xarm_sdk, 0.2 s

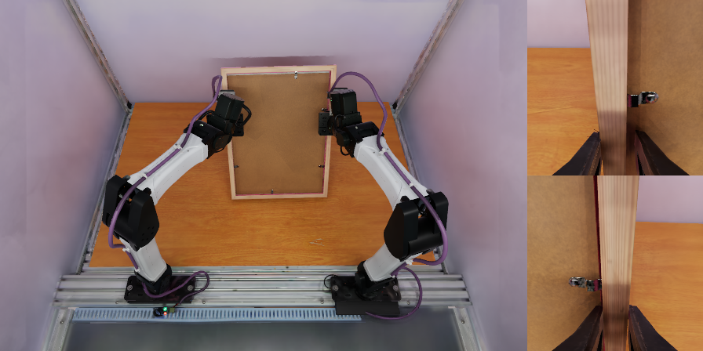R 461 -209 255, 78 -1 -62, 2 -100 3, 15. L 460 108 251, 80 0 -60, 1 -100 1, 23. Camera -163 4 967, 51 -1 -86, 0 -100 1
right.set_servo_cartesian([460.7, -208.8, 255.5, 177.3, -51.5, 3.0])
right.set_gripper_position(136)
left.set_servo_cartesian([459.5, 108.4, 250.7, 179.1, -53.1, 1.5])
left.set_gripper_position(208)

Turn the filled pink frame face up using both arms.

right.set_servo_cartesian([484.6, -195.0, 296.4, 178.6, -62.1, 1.8])
right.set_gripper_position(0)
left.set_servo_cartesian([480.6, 122.2, 294.3, 180.6, -63.9, -0.6])
left.set_gripper_position(0)
